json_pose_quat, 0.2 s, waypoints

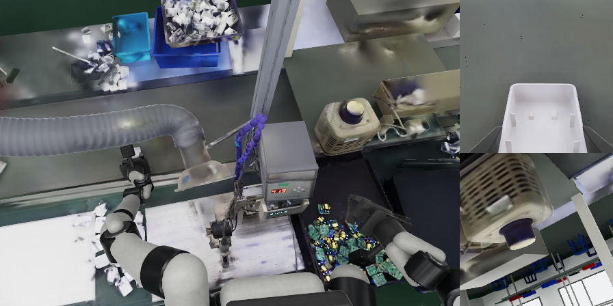R 195 -268 362, 76 -4 -64, 35 86 37, 89. L 572 401 -3, 87 16 -46, 19 -98 0, 37. Camera 24 81 1063, 44 -4 -90, -10 -100 0
{"right": {"position": [0.195, -0.268, 0.362], "rotation": [0.412, 0.244, 0.873, 0.094], "gripper": 0.089}, "left": {"position": [0.572, 0.401, -0.003], "rotation": [0.049, -0.852, -0.079, -0.516], "gripper": 0.037}}

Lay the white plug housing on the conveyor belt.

{"left": {"position": [0.572, 0.401, -0.009], "rotation": [0.049, -0.852, -0.077, -0.516], "gripper": 0.000}}
